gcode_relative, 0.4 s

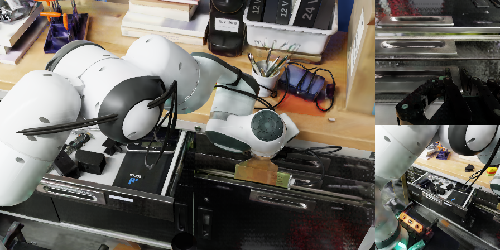R 632 -393 231, 50 3 -87, -6 100 0, 19. Camera -219 -437 1197, 67 21 -71, 30 -96 0

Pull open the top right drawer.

G91 G1 X-33.8 Y-2.1 Z-0.9 A-0.2 B0.5 C0.3 S0.0
